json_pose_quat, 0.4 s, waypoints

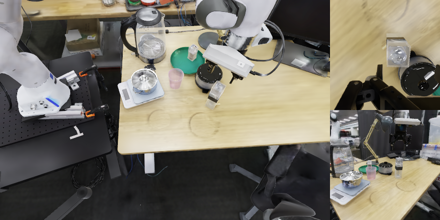R 673 -278 213, -1 0 -100, -57 82 0, 78. Camera 332 -597 760, 15 42 -89, 94 -34 0
{"arm": {"position": [0.673, -0.278, 0.213], "rotation": [0.004, 0.299, -0.954, 0.000], "gripper": 0.078}}

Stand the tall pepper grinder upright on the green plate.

{"arm": {"position": [0.676, -0.284, 0.121], "rotation": [0.003, 0.293, -0.956, 0.001]}}
